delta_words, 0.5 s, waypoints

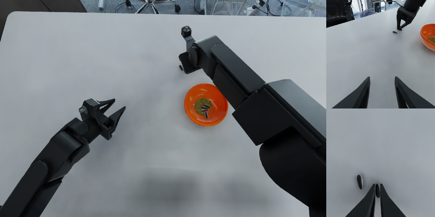R 99 533 285, -10 97 24, 92 -1 40, 7. L -143 452 105, 52 47 72, 81 0 -59, 39. Camera 552, 0 98 21, 100 0 0

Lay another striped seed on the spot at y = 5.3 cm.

R right 0 tipaway 0 open 9 L right 0 tipaway 0 open 1
